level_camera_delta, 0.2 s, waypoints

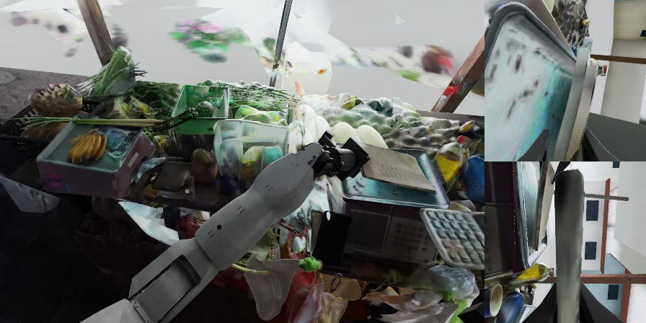R 458 440 174, -5 1 100, 0 -100 1, 16. L 351 487 470, 84 39 38, 37 -92 12, 27. Base. Head 10 47. Camera 685, 0 73 69, 100 -1 0

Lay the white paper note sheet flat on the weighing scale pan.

R500500500500500500484 L504500500494500507512 B500500500
